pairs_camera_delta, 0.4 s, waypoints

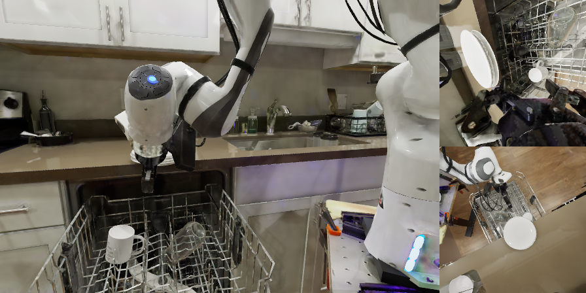R -195 77 639, -25 53 81, 4 84 -54, 83. Camera 224, 0 -98 -21

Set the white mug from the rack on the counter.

position x=-20 y=+116 z=-34 rotation rx=-27.9 ry=+4.0 rz=+5.8
